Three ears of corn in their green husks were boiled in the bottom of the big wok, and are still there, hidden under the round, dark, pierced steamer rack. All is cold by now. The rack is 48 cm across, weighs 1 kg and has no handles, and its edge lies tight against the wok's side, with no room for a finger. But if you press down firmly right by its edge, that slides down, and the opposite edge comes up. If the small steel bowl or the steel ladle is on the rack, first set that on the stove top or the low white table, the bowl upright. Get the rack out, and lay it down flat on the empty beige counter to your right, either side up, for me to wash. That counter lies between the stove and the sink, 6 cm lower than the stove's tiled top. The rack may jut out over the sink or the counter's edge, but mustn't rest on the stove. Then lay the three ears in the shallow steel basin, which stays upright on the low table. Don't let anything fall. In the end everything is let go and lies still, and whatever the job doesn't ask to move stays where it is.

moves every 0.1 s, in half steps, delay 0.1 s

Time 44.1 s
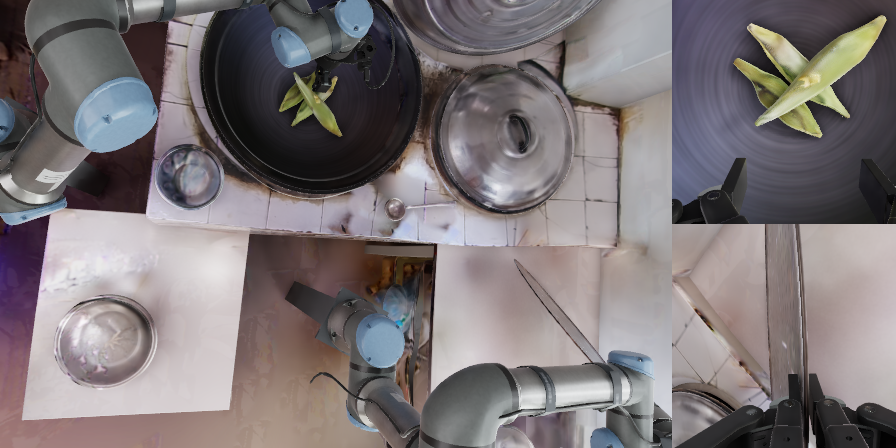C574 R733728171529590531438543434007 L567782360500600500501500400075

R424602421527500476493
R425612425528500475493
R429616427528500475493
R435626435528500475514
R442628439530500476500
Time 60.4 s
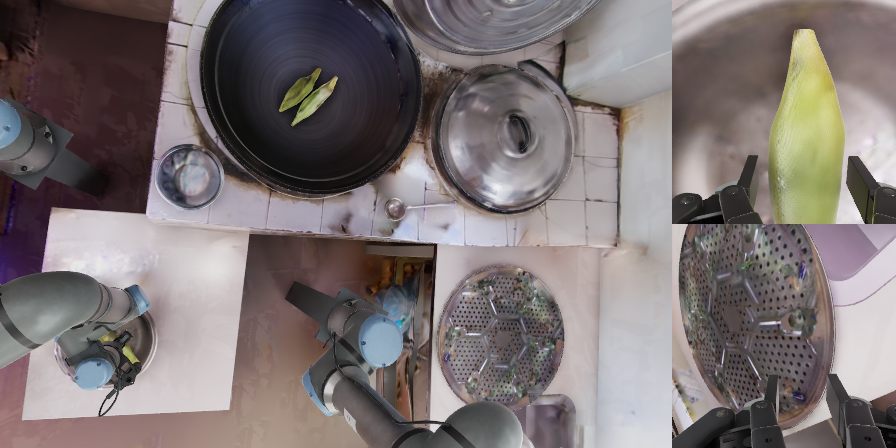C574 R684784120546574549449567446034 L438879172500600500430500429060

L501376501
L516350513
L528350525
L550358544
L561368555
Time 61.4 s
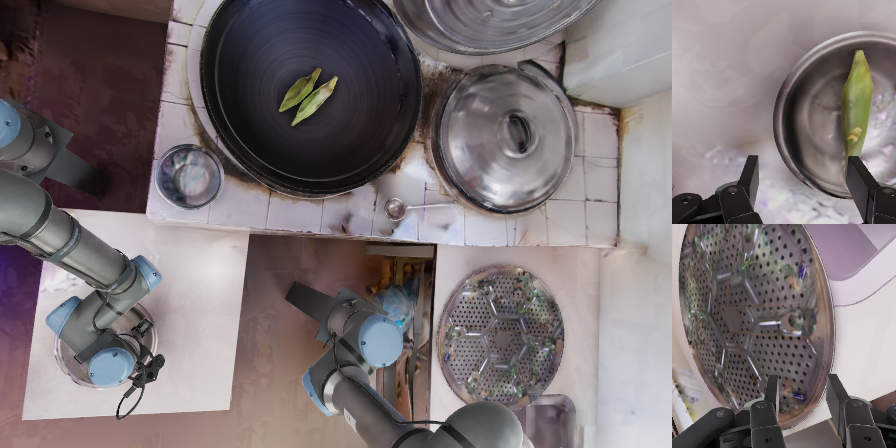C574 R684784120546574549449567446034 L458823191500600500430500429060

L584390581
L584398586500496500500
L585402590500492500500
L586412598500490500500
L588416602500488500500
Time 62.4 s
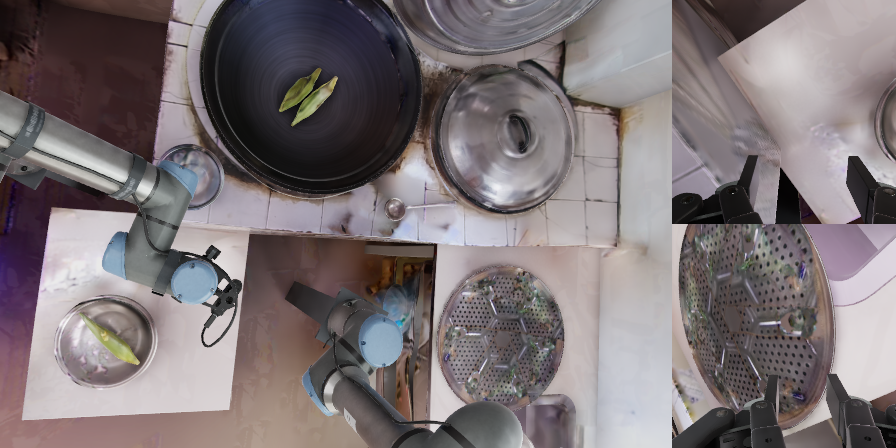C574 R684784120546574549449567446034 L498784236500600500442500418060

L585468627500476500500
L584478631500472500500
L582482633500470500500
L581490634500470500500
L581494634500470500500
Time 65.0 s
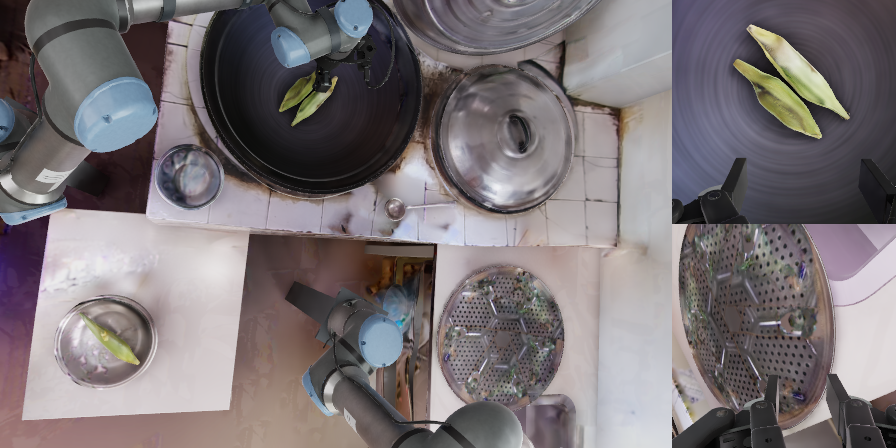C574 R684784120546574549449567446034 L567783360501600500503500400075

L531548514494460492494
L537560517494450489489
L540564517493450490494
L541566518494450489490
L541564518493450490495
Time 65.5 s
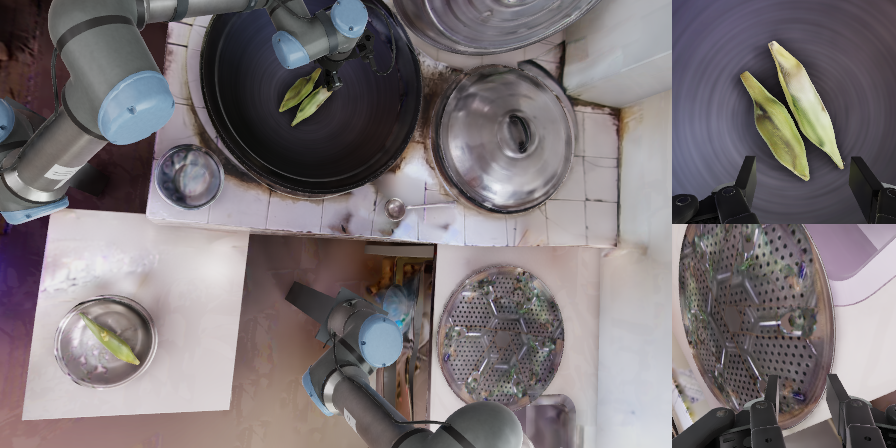C574 R684784120546574549449567446034 L575794363508600498536495407063

L540564517494448489490
L540566517493448490495
L541574518496452490491
L541584518496454490495
L530572510497472494495
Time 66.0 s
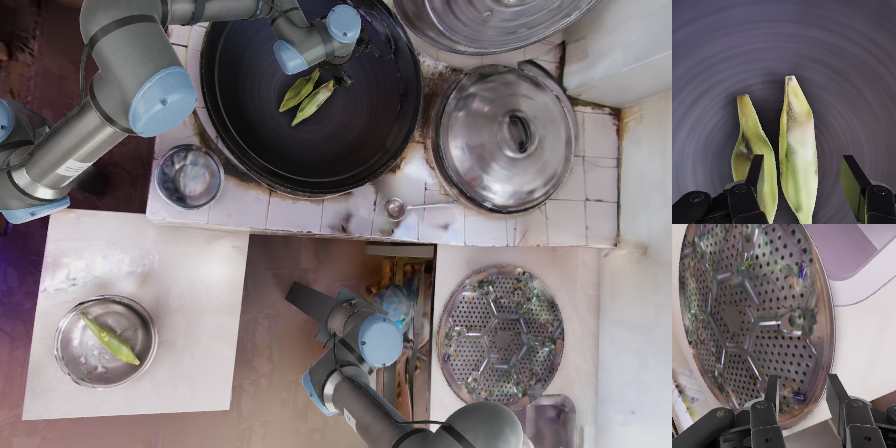C574 R684784120546574549449567446034 L584810368517598498569487428051

L518558501497488497500
L508528497
L504512499
hold
hold
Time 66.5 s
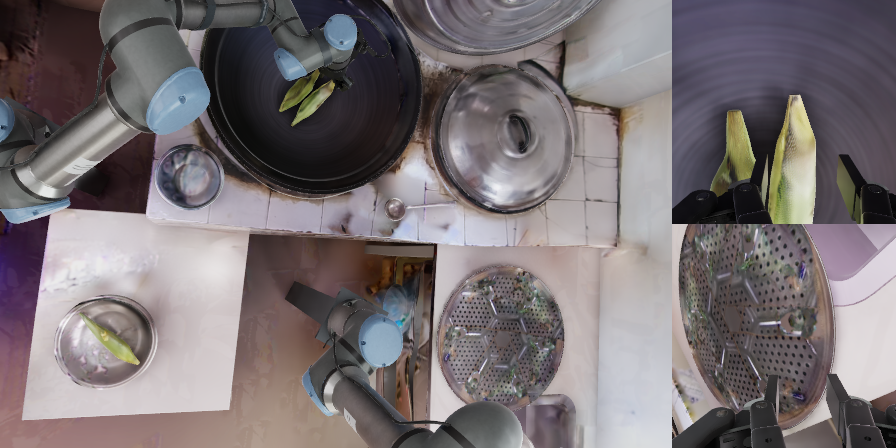C574 R684784120546574549449567446034 L587819369519598499574484435049

hold
L504514499
L506528500
L508544500
L508546500
L507538499
L506528500
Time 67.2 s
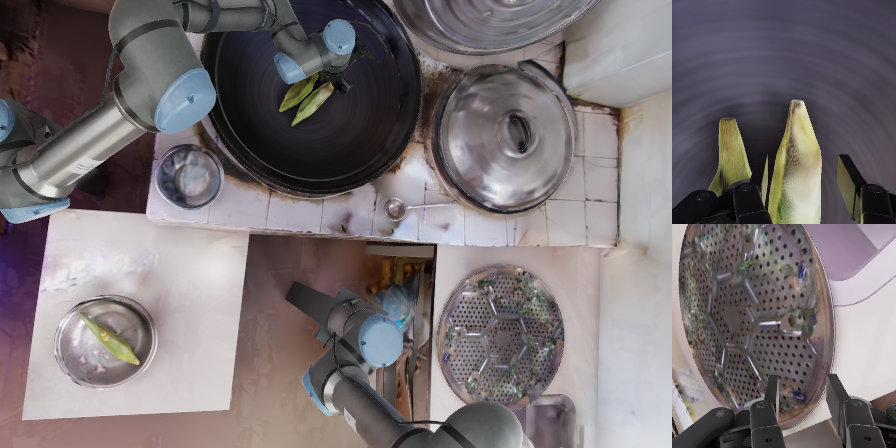C574 R684784120546574549449567446034 L588827369519598499574484435049

L504520499
L506520500
L504518499
L506520500
L503518497
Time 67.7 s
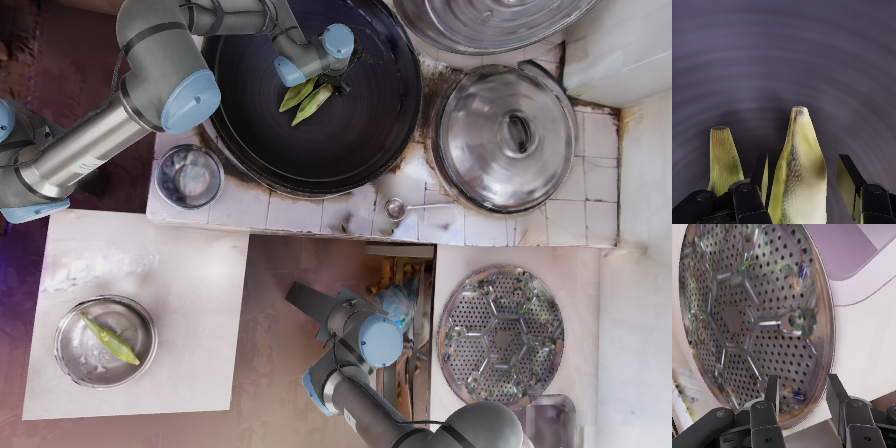C574 R684784120546574549449567446034 L589831369519598499574484435049

L503520497
L497516492
L493516484
L489512480
L490508482
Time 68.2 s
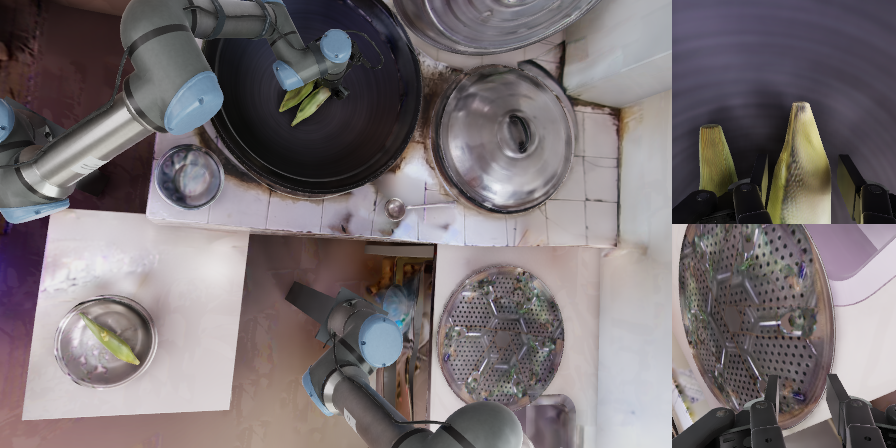C574 R684784120546574549449567446034 L589835367519598498574484435049

L492504483
L492504483
L494498489501498499460
L497492497501498499460
L500492500500500500460
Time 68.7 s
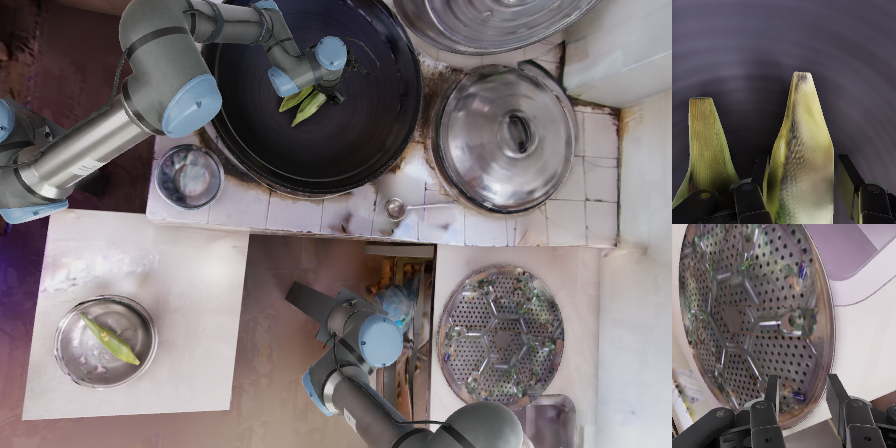C574 R684784120546574549449567446034 L587837363519598499575484435044

L500494500500500500460
L501496501500500500460
L501496501500500500460
L501496501
hold
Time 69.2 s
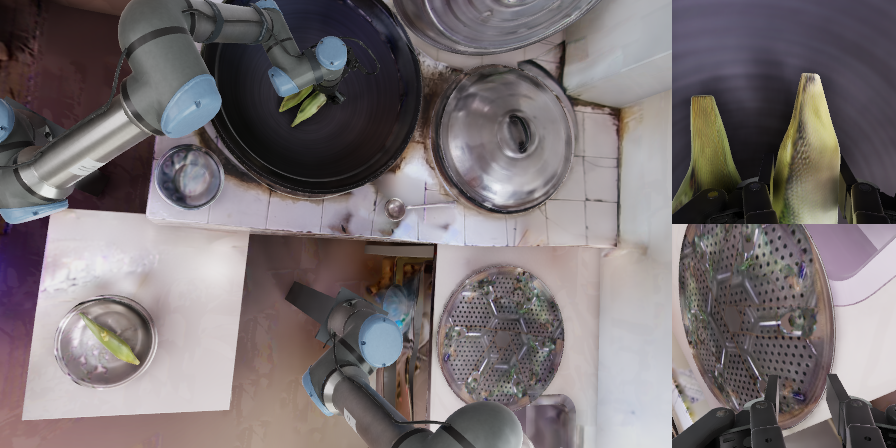C574 R684784120546574549449567446034 L587836363519598499574485435040

hold
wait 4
L499480499
L497460500
L490414496
L483382492
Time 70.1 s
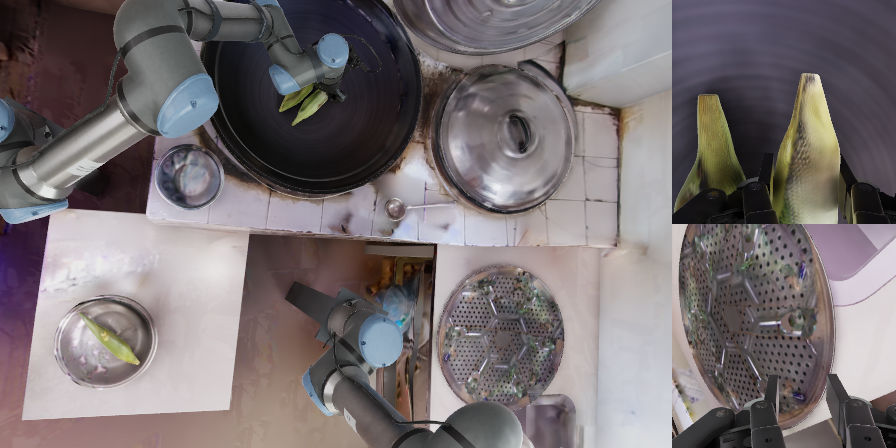C574 R684784120546574549449567446034 L586831363519598499574485435040

L460366463
L443378438
L428396408
L425408400
L419418394
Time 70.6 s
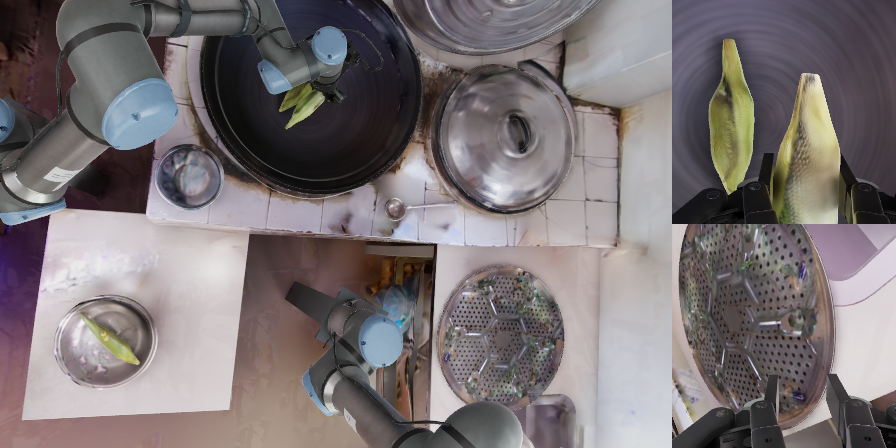C574 R684784120546574549449567446034 L575804352519598499574484435040

L419418394
L416422391500504500490
L416426388503508500490
L415438384503516500490
L416446380503522500490
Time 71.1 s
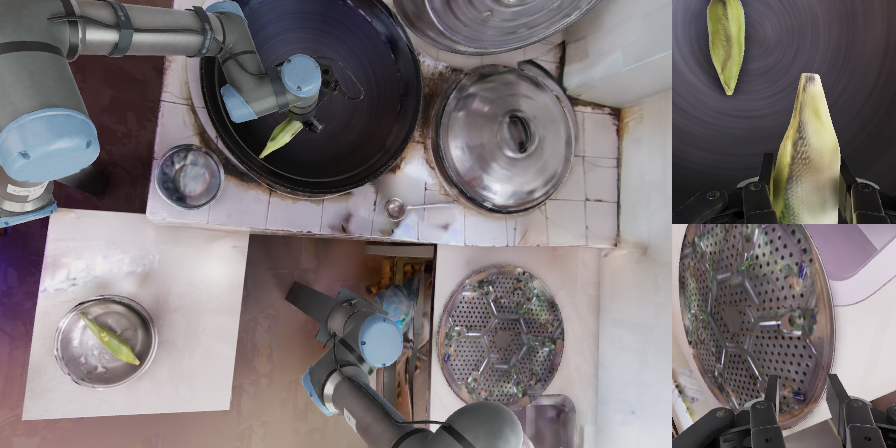C574 R684784120546574549449567446034 L556786327520598499572485433040

L415460373503534500490
L415468370504540501490
L418482370506548500490
L422490374507552501490
L426498378506556500490
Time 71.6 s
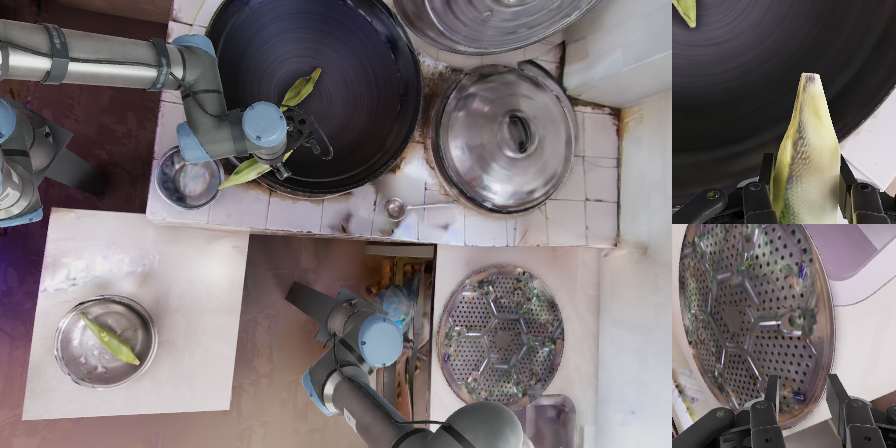C574 R684784120546574549449567446034 L537778298519598496550487414040

L429502381507556501490
L429506384506556500490
L431504383507556501490
L429506384506556500490
L426506381507556501490
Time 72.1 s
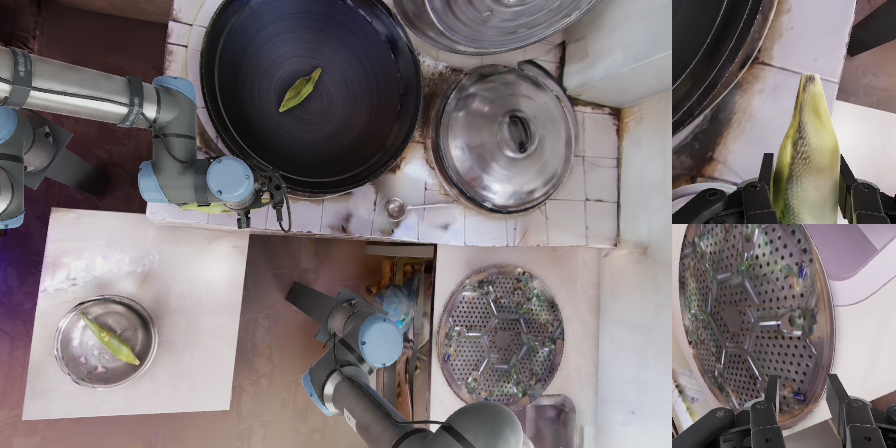C574 R684784120546574549449567446034 L521778271516598493508492401040

L421514381506554500490
L418516378507554501490
L412526378506552500490
L411530377506552500490
L404544381504546501490
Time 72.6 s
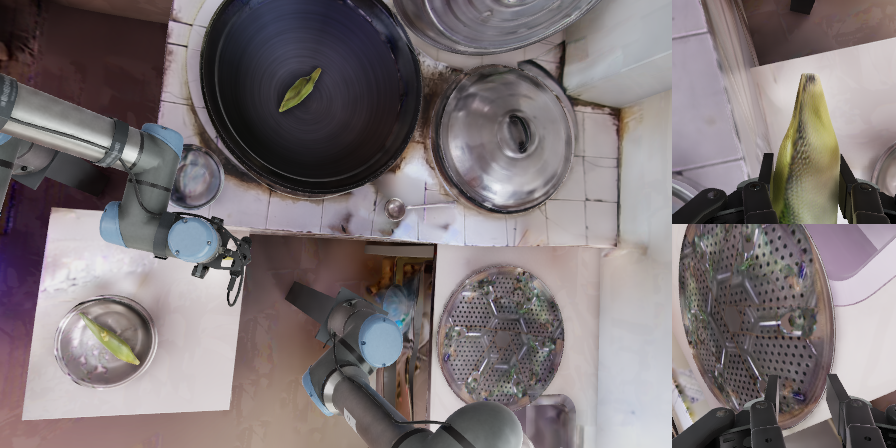C574 R684784120546574549449567446034 L502781243513599492465497406040

L404548384506542503490
L400558391504536501490
L401564395504534501490
L397574402503526500490
L398578407504522501490
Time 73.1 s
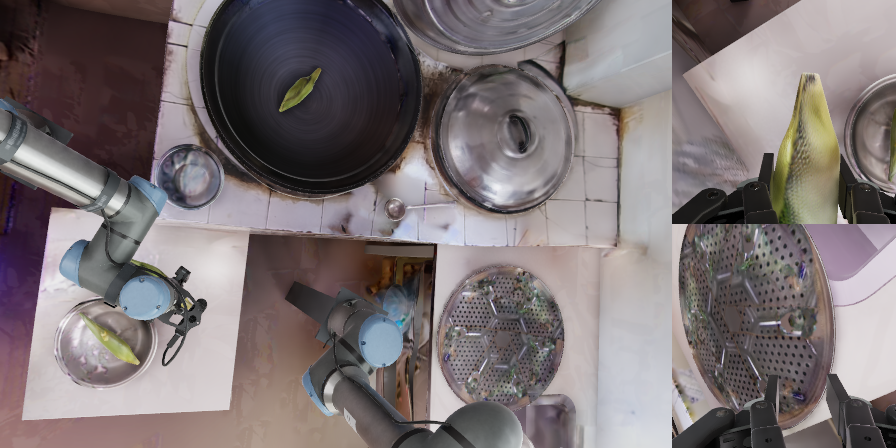C574 R684784120546574549449567446034 L480793217510599491438499421040

L395586415503516500490
L397590419503512500490
L397596428500506500490
L397600431
L397604436
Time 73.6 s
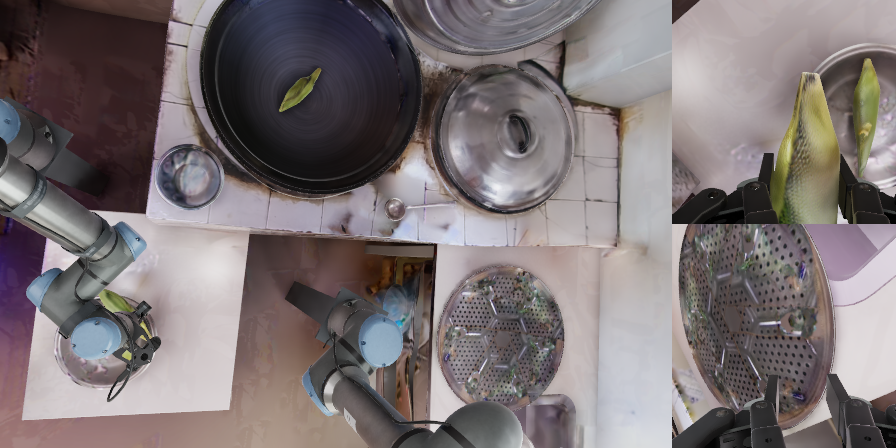C574 R684784120546574549449567446034 L457813198509599492431500428040

L397604436
L397604436
L398602435
L401600438
L404596441
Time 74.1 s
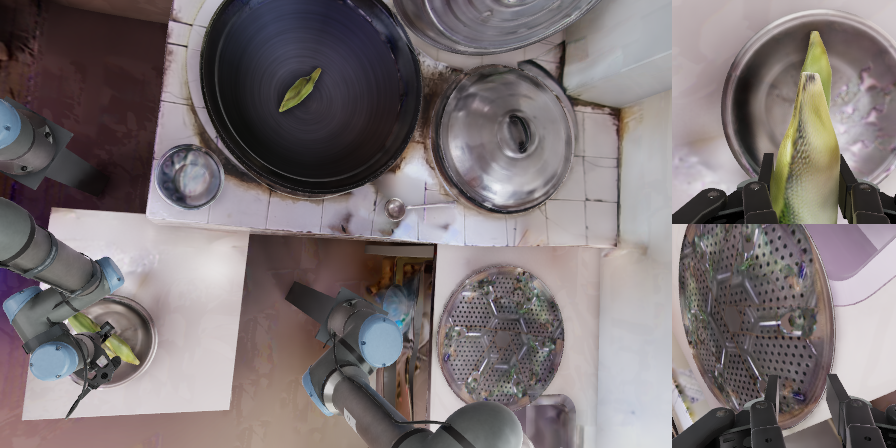C574 R684784120546574549449567446034 L433836183509599491431500428040

L426574455
L446554469
L477526486
L489512494
hold
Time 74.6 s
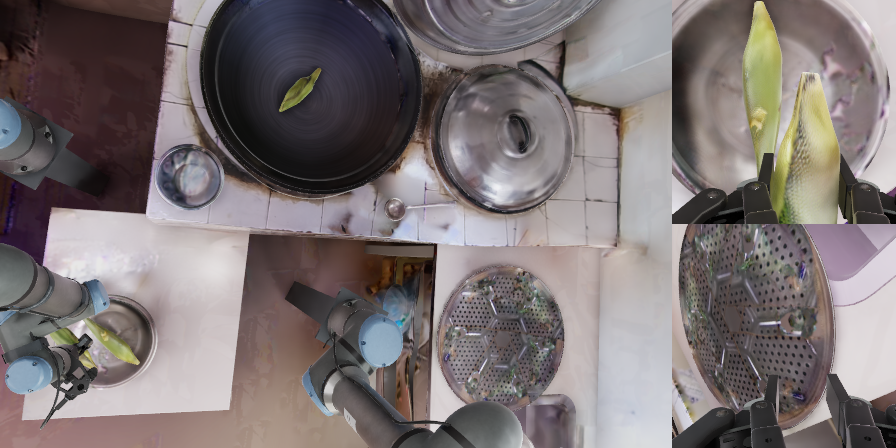C574 R684784120546574549449567446034 L420849175509599492430500428040

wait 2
L507516490
L513528479
L531560449
L542580429
L547598428
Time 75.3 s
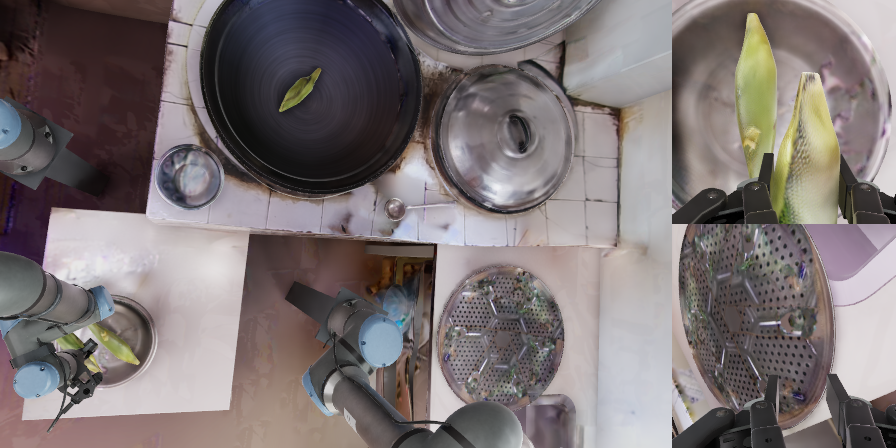C574 R684784120546574549449567446034 L424856169509599492430500428040

L535598442
L520588469
L508576486
L501550501
L501532501
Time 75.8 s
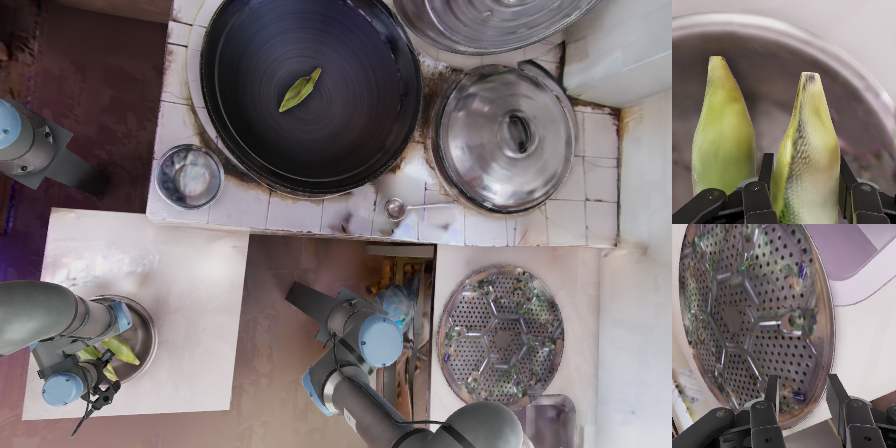C574 R684784120546574549449567446034 L430875159509599492431500428040

L500520500
L500520500
L500512500
L499506501
hold
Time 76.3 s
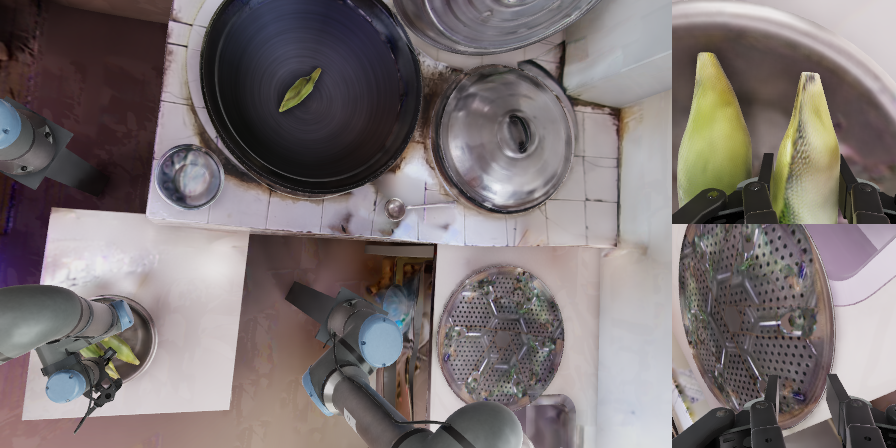C574 R684784120546574549449567446034 L430879159509599492431500428040

hold
L500502500501502501516
L500502500501502501516
L500502500500500500516
L500502500500500500511
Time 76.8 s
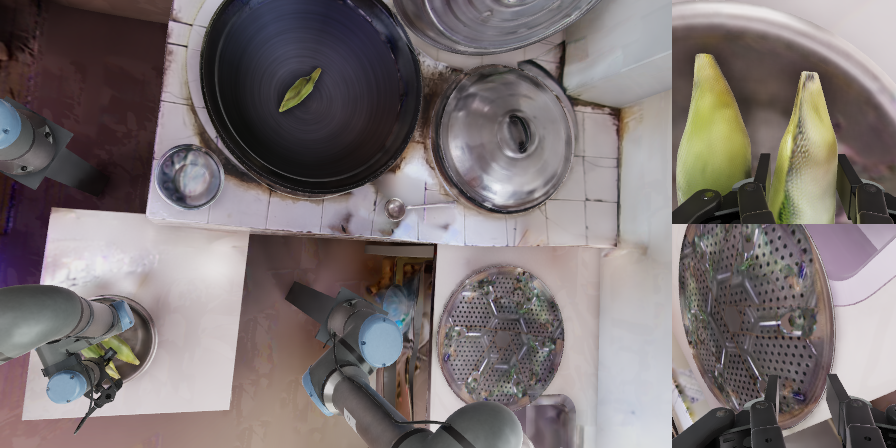C574 R684784120546574549449567446034 L430879159508599492430500429050

L500502503
L499500501
hold
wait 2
L501480499
L501460499
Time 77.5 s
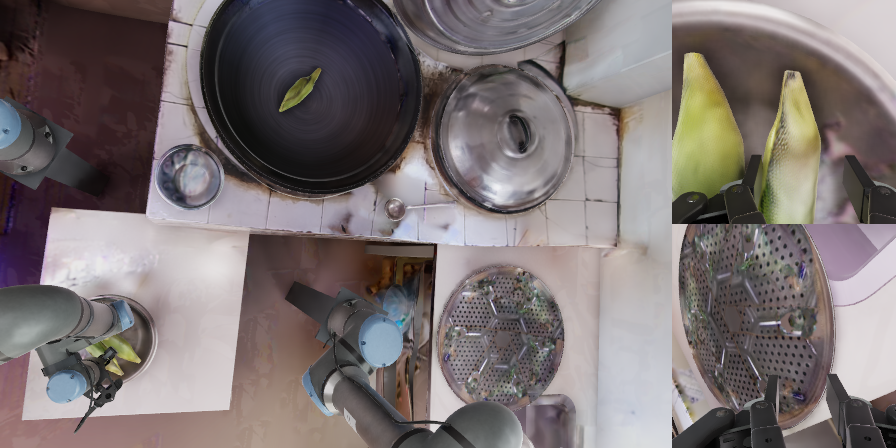C574 R684784120546574549449567446034 L430879159508599492430500429056

L500412500
L500378500
L514354514
L528354528
L552366552
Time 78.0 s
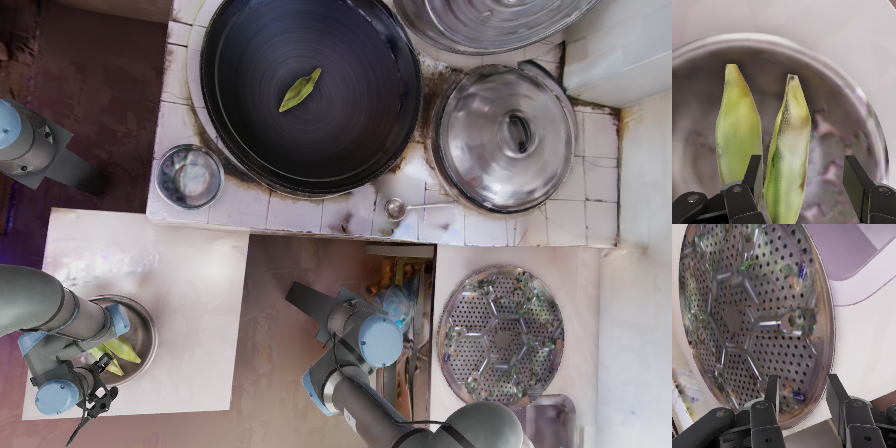C574 R684784120546574549449567446034 L431856161508599492430500429056

L565376562
L578392578
L581396581
L585402585
L585400585
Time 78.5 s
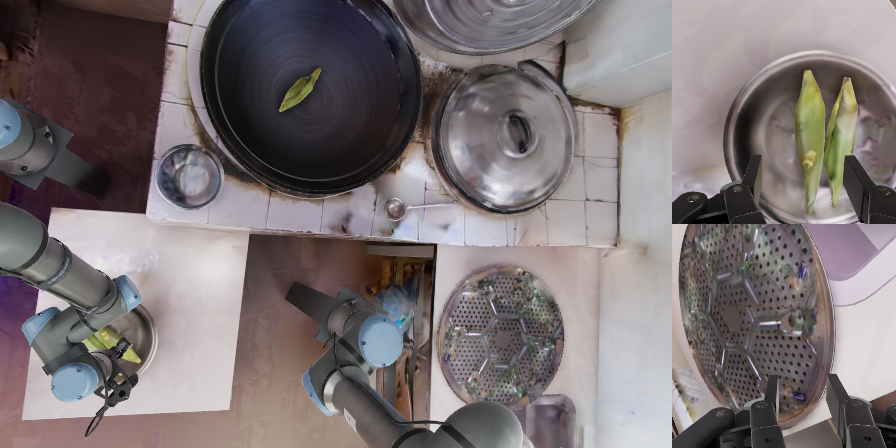C574 R684784120546574549449567446034 L447829177508599492430500429056

L586402586
L585402588
L586406589500498500500
L585410590500496500500
L585416596500494500500
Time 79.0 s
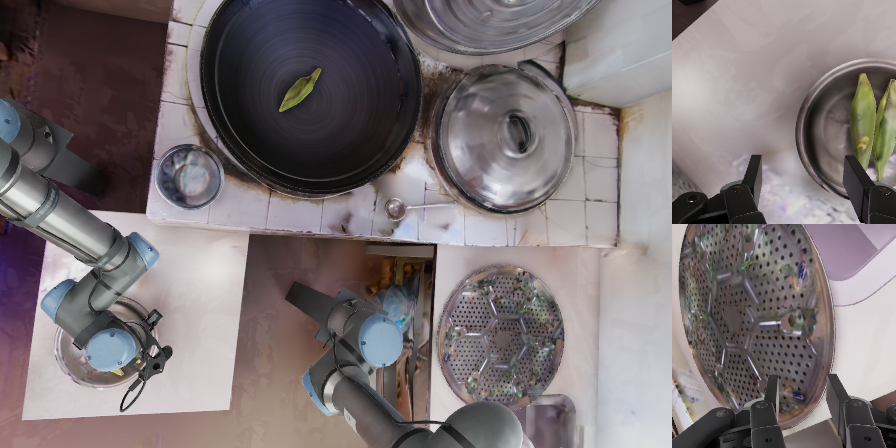C574 R684784120546574549449567446034 L467807197508599492431500428056

L586420600500492500500
L586428606500490500500
L588432607501488501500
L588440613500486503500
L588444616500484503500
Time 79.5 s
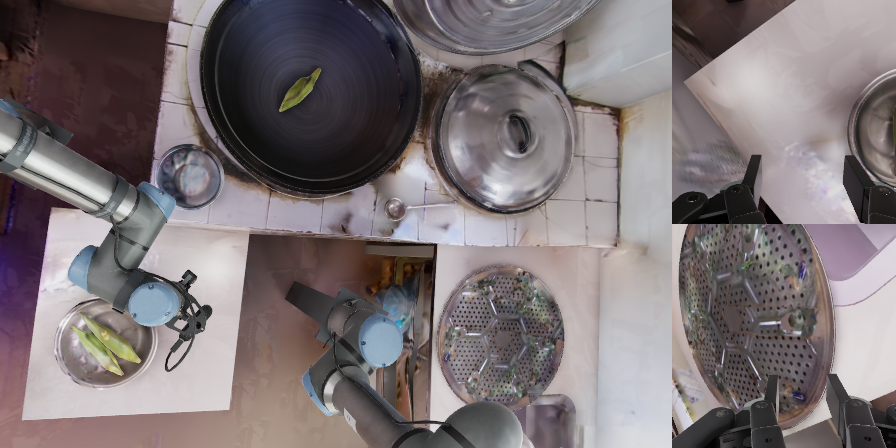C574 R684784120546574549449567446034 L487790221508599493436500423056

L588454622500482503500
L588458622501480501500
L586468626501476501500
L584472626503474503500
L582482630501472504500
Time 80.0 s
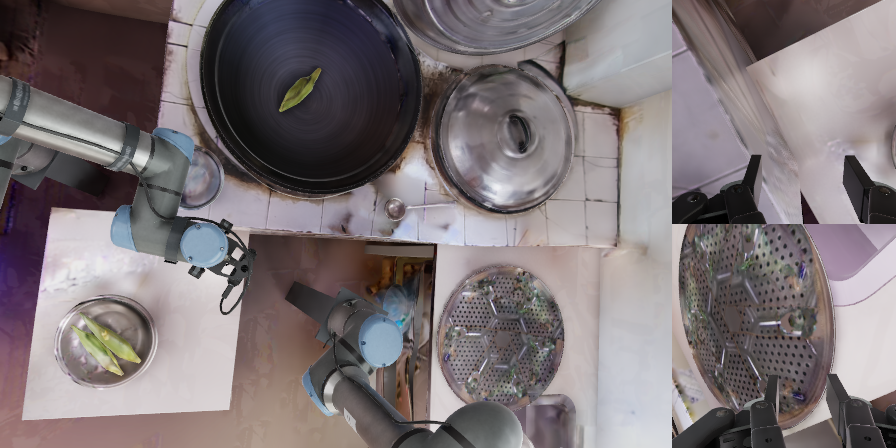C574 R684784120546574549449567446034 L507781249507600495450499414056

L582486630501472504500
L581494634501472504500
L579494633501470504500
L578498634501470504500
L579498633501468504500
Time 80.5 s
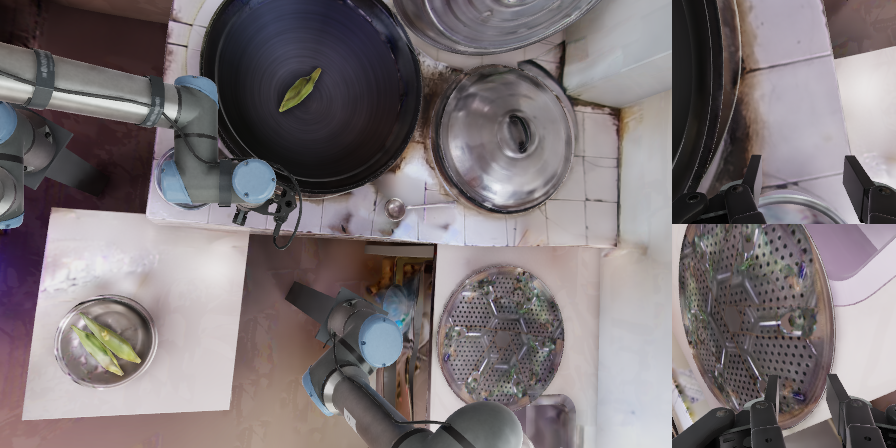C574 R684784120546574549449567446034 L525778279504600498471499404056

L579498633501472504500
L578498634501472504500
L576502636501476504500
L575504637501478504500
L571508639500482503507
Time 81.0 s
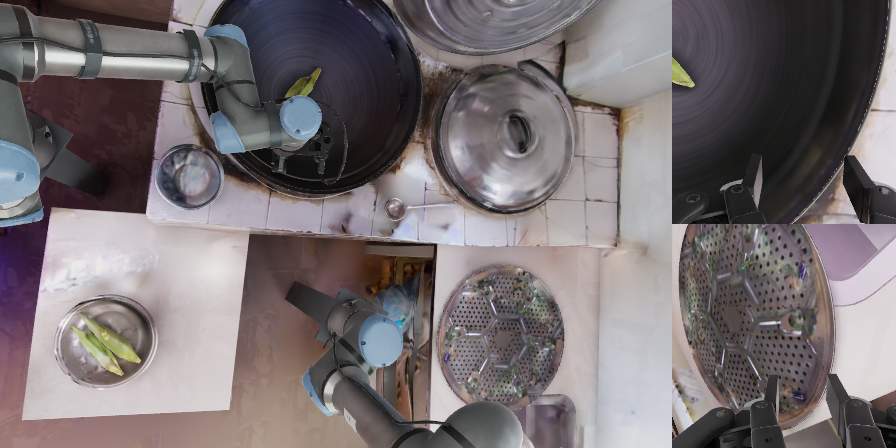C574 R684784120546574549449567446034 L544777310502600500493500400056

L568508639501486501507
L565512639501492501511
L564514640501496501505
L560518639499498501510
L558518634500500500506
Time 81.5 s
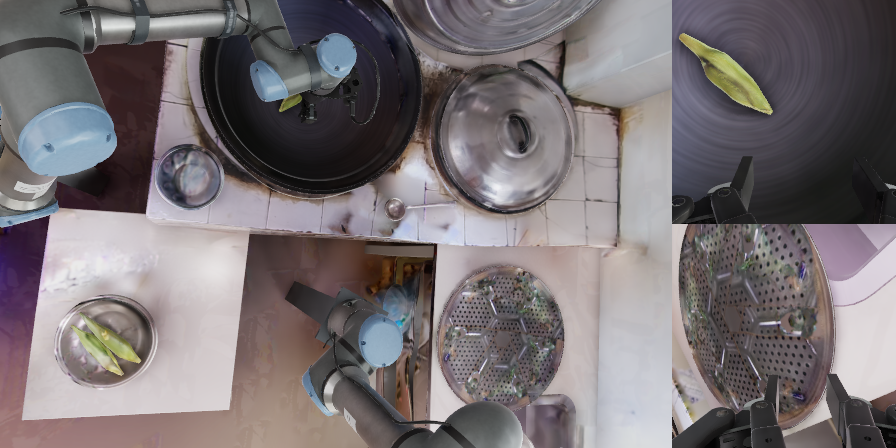C574 R684784120546574549449567446034 L559779342500600500501500400067

L544514600500500500507
L530510569
L513506530
L504504513
hold
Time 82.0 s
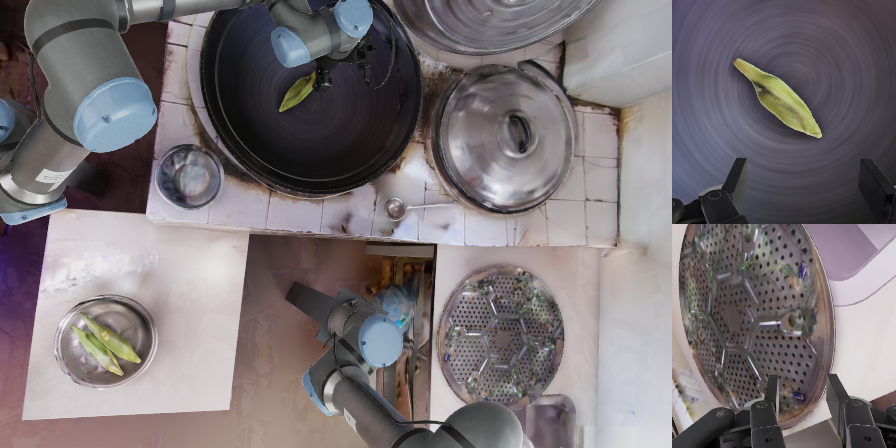C574 R684784120546574549449567446034 L567782360500600500502500400074

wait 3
L501508501500494500500
L503516503501488501500
L504538504503472503500
L506554506507462504500
L507564504507452504495
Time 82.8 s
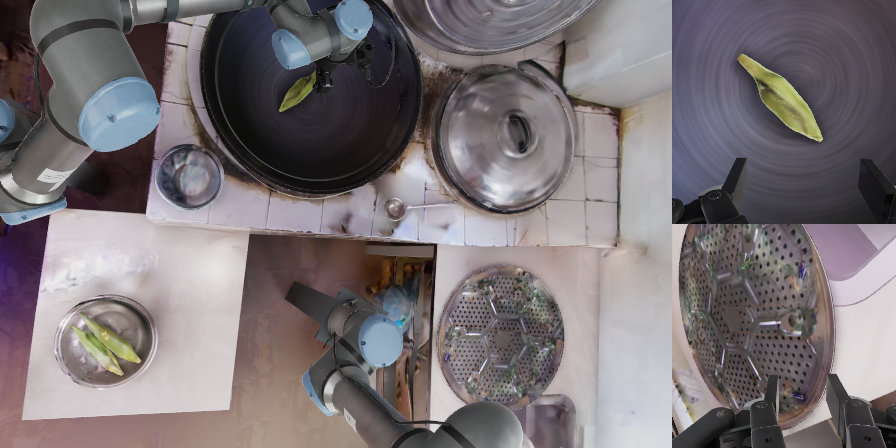C574 R684784120546574549449567446034 L567786361499600502513502401074

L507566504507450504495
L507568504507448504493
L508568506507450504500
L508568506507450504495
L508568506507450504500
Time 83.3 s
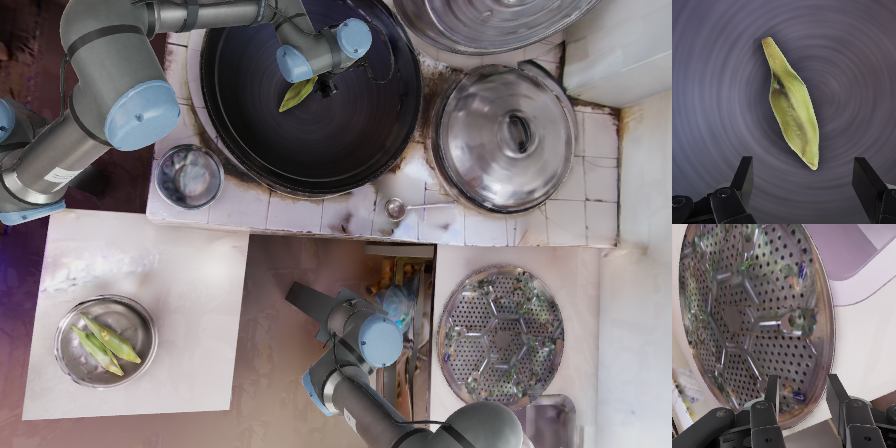C574 R684784120546574549449567446034 L569801362494600506550508414067

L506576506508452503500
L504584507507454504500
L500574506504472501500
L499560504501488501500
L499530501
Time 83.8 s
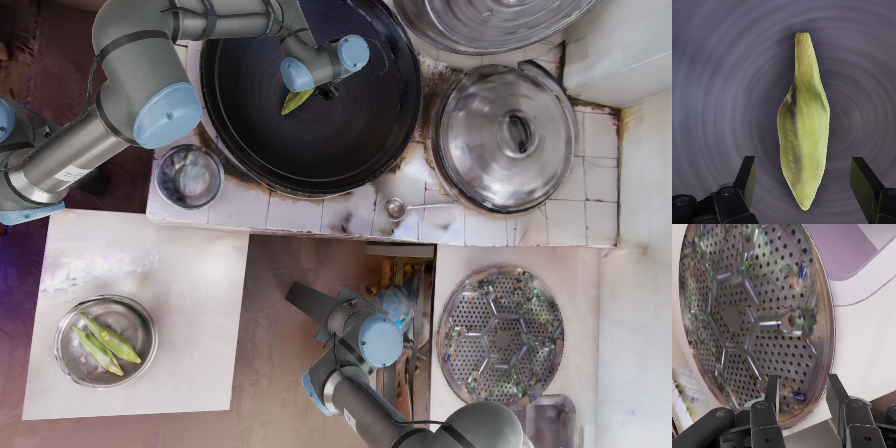C574 R684784120546574549449567446034 L570818364489599508575514435065

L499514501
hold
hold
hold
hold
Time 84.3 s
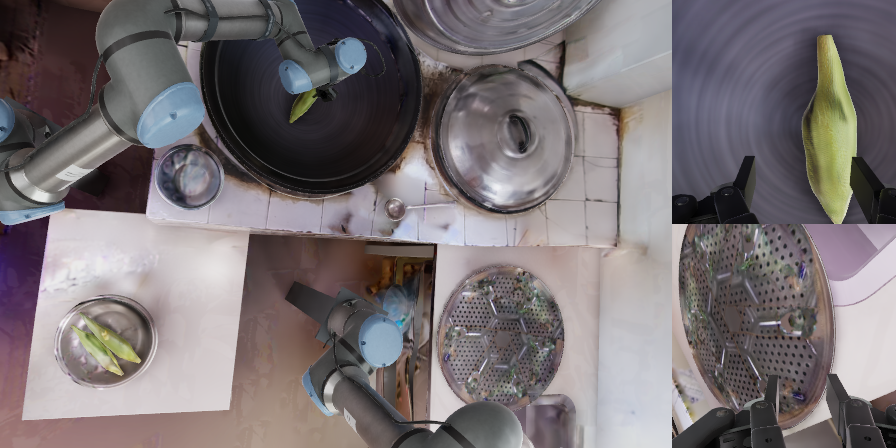C574 R684784120546574549449567446034 L569820364489599509575514435065

L504508496496496496500
L510514490492492492500
L517526483487486484500
L521532479484482482500
L517544483489486486500
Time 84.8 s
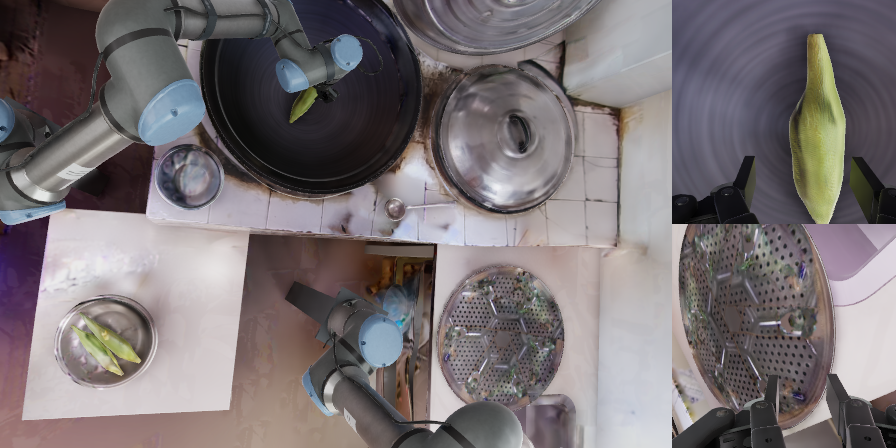C574 R684784120546574549449567446034 L571823362495600503579505439065

L510548490492492492500
L504548496
L501544496
L501534499
L501524499
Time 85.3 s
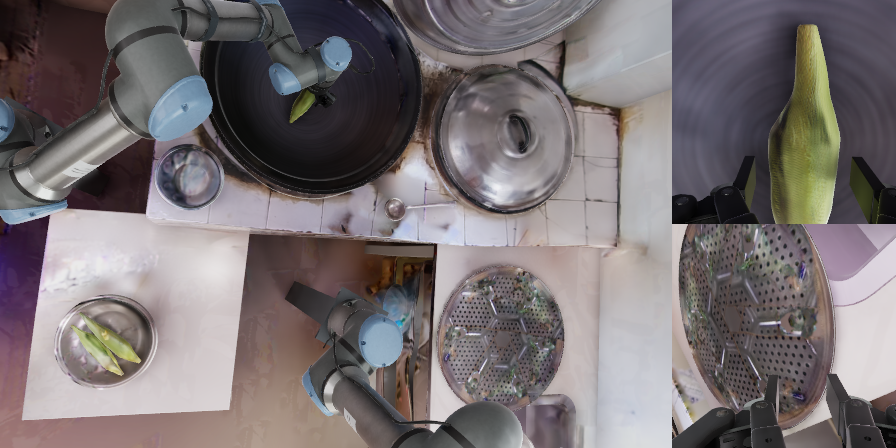C574 R684784120546574549449567446034 L573833360501600497582498443065

L501518499
L501518499
L501518499
L501516499
L501506499501500499460
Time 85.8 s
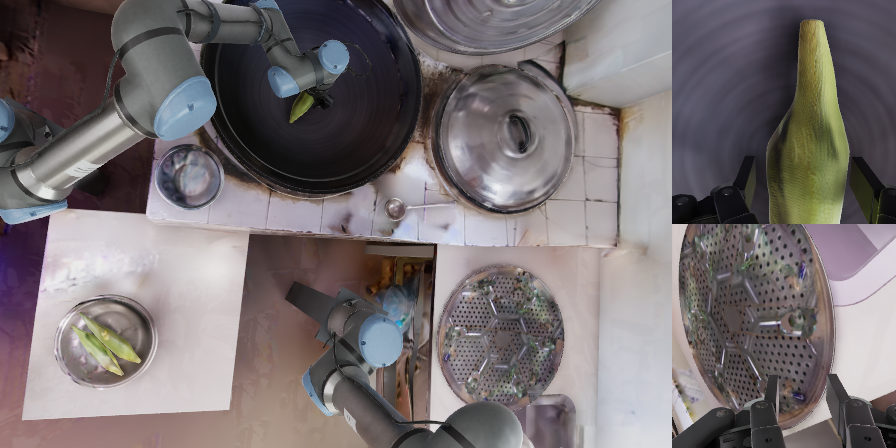C574 R684784120546574549449567446034 L573838360501600497582498443065

L501498499501500499460
L500496497500500500460
L503494497500500500460
L504494499500500500460
L503496500501500499460
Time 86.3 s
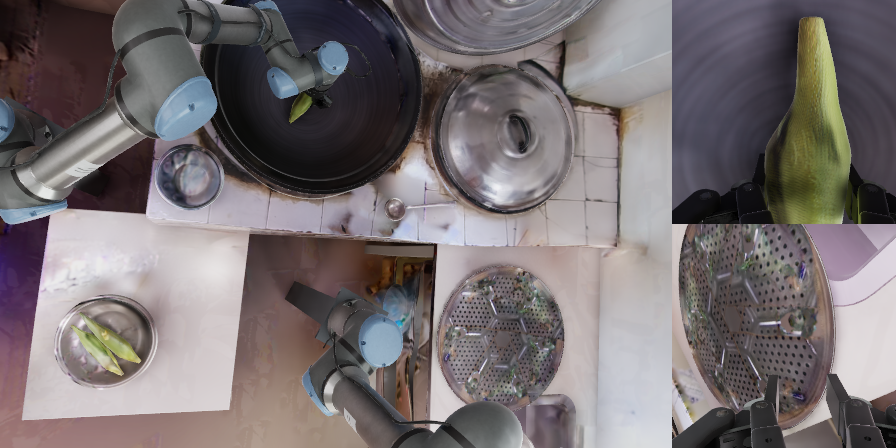C574 R684784120546574549449567446034 L573838360500600498582498443046

L503496500500500500460
hold
hold
hold
hold
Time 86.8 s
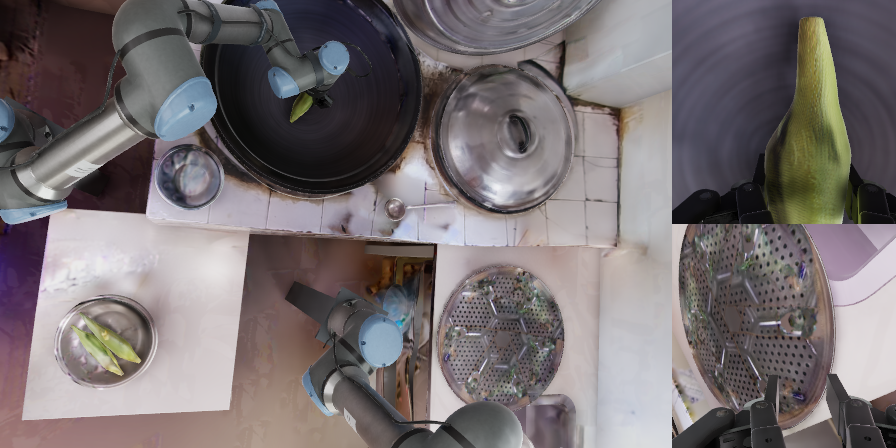C574 R684784120546574549449567446034 L573838360500600498582498443046

L500482500
L500462500
L497412497
L496378493
L480360466
L465370439
